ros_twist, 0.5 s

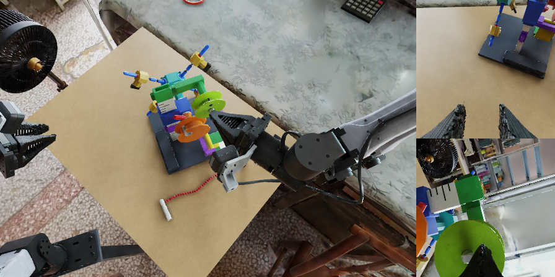R 124 -60 268, 83 55 1, 16 -26 95, 0. L 210 270 240, 34 -72 -61, -90 -43 0, 29. Camera -83 15 709, 36 -10 -93, -32 -95 -2

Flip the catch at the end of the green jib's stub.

right_twist: {linear: {x: 0.015, y: -0.008, z: 0.004}, angular: {x: 0.01, y: 0.01, z: -0.06}}
right_gripper: {position: 0.000}
left_twist: {linear: {x: 0.000, y: 0.000, z: 0.000}, angular: {x: 0.00, y: 0.00, z: 0.00}}
left_gripper: {position: 0.029}
